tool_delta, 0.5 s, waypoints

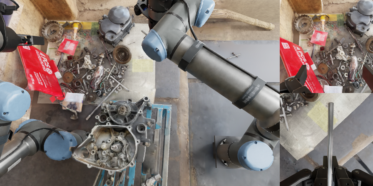R 50 687 403, 0 100 -6, 73 4 68, 8. L -408 562 343, 1 88 48, 100 1 -4, 87. Camera 989, -3 97 25, 100 3 0

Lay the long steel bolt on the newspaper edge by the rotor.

R543473665501500444492
